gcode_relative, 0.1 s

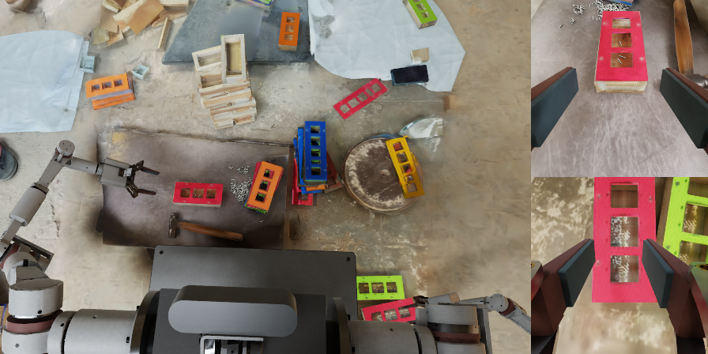R 80 -513 56, -10 48 -87, 97 23 2, 41. L 489 376 118, -1 -80 -60, -100 2 0, 69. Camera 36 -44 1443, 35 2 -94, 4 -100 -1

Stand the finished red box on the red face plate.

T1 G91 G1 X-0.4 Y-2.9 Z0.4 A-0.3 B0.3 C0.0 S42.7
T2 G91 G1 X0.0 Y0.0 Z0.0 A0.0 B0.0 C0.0 S70.4
